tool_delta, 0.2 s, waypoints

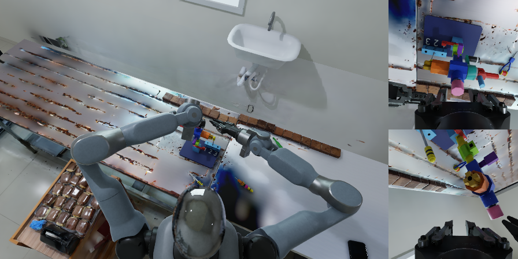R 112 977 720, -67 31 68, -74 -39 -55, 23. L 32 942 673, 13 87 48, -97 0 25, 41. Camera 1229, 1 83 56, 100 -2 0

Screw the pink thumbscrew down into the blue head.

R500500500500500500501 L498500511503502507502
